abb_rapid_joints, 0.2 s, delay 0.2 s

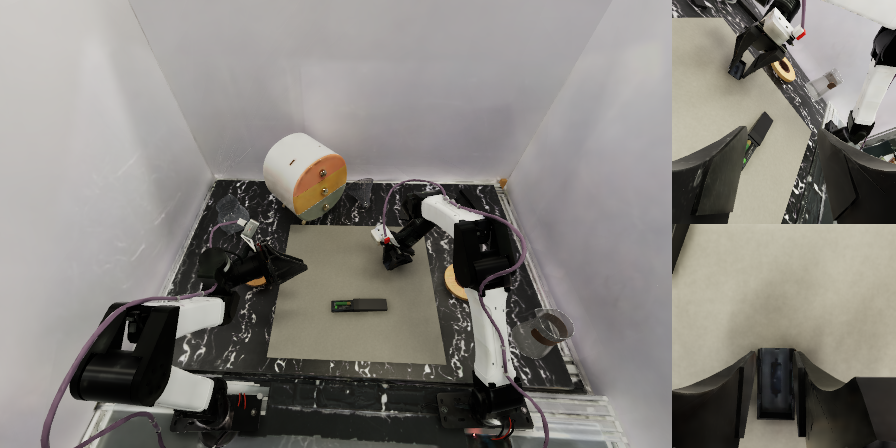R joints 11 136 106 -72 -45 -107, 392 -132 29, -28 66 -70, 92 39 0, 33. L joints -6 87 26 64 59 -49, 299 117 189, 44 -90 2, -62 -29 73, 60. Camera -81 8 817, 62 2 -78, -1 -100 -3
T_ROB_R: MoveAbsJ [11.4,136.0,106.4,-72.2,-45.1,-106.6], vmax, fine, tool0;
T_ROB_R: g_MoveTo 32.7;
T_ROB_L: MoveAbsJ [-5.5,87.2,25.6,63.8,58.6,-49.1], vmax, fine, tool0;
T_ROB_L: g_MoveTo 60.4;

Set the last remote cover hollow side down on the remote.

T_ROB_R: MoveAbsJ [10.7,135.0,109.9,-77.4,-47.0,-105.1], vmax, fine, tool0;
T_ROB_R: g_MoveTo 17.7;
T_ROB_L: g_MoveTo 60.2;
